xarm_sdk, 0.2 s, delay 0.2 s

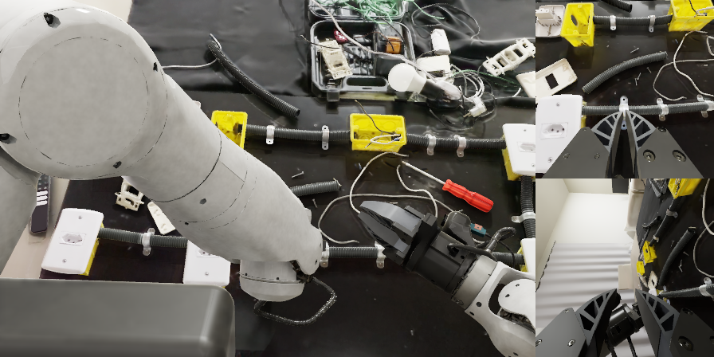R 341 -207 184, 60 79 -8, -6 -5 -100, 29. L 344 -78 77, 43 -1 -90, -4 -100 -1, 12. Camera 29 -79 819, 50 3 -86, 5 -100 0
right.set_servo_cartesian([340.9, -206.8, 184.4, -94.5, 0.7, -37.3])
right.set_gripper_position(277)
left.set_servo_cartesian([343.8, -78.4, 77.2, -179.2, -25.6, -2.7])
left.set_gripper_position(116)

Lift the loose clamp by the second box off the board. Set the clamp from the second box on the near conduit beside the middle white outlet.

right.set_servo_cartesian([341.1, -206.7, 184.6, -94.4, 0.8, -37.4])
right.set_gripper_position(284)
left.set_servo_cartesian([344.5, -78.5, 64.1, -179.7, -24.9, -1.9])
left.set_gripper_position(60)
